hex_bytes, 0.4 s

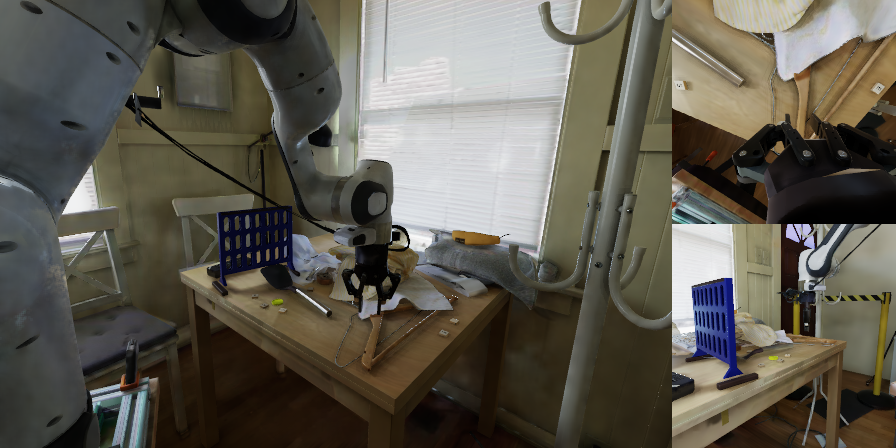R 85 372 719, 0 100 0, 97 0 -23, 40. Camera 443, 0 23 97, 100 -1 0

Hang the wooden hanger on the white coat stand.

87F87093B8068028268B0
